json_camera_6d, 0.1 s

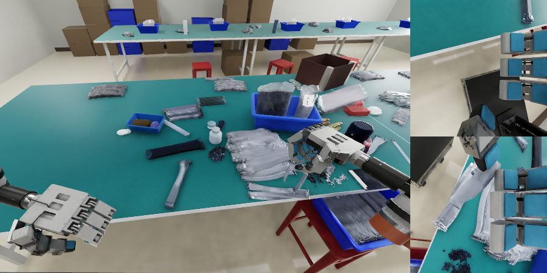R 313 95 615, -22 76 61, -7 61 -79, 0, tips -98 -73 130, -83 -86 116, -50 -87 90, -26 -103 86. L -351 307 513, 3 73 68, 95 -23 21, 18, tips -99 69 133, -89 99 125, -63 115 123, -36 126 115. Base. Head 0 41. Camera 652, 1 -75 -66
{"right": {"position": [0.313, 0.095, 0.615], "rotation": [0.974, 0.210, 0.082, -0.066, 0.615, -0.786], "gripper": 0.000, "thumb": [-0.098, -0.073, 0.130], "index": [-0.083, -0.086, 0.116], "middle": [-0.050, -0.087, 0.090], "ring": [-0.026, -0.103, 0.086]}, "left": {"position": [-0.351, 0.307, 0.513], "rotation": [-0.308, -0.645, 0.699, 0.951, -0.229, 0.208], "gripper": 0.018, "thumb": [-0.099, 0.069, 0.133], "index": [-0.089, 0.099, 0.125], "middle": [-0.063, 0.115, 0.123], "ring": [-0.036, 0.126, 0.115]}, "base": [0.000, 0.000, 0.000], "head": [0.000, 0.717]}

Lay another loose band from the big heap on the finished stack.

{"right": {"position": [0.318, 0.096, 0.615], "rotation": [0.974, 0.210, 0.082, -0.066, 0.615, -0.786], "gripper": 0.000, "thumb": [-0.098, -0.074, 0.129], "index": [-0.083, -0.086, 0.116], "middle": [-0.050, -0.087, 0.090], "ring": [-0.026, -0.103, 0.087]}, "left": {"position": [-0.351, 0.307, 0.513], "rotation": [-0.308, -0.644, 0.700, 0.951, -0.228, 0.208], "gripper": 0.019, "thumb": [-0.099, 0.070, 0.133], "index": [-0.089, 0.099, 0.124], "middle": [-0.063, 0.114, 0.123], "ring": [-0.035, 0.126, 0.115]}, "base": [0.000, 0.000, 0.000], "head": [0.000, 0.717]}
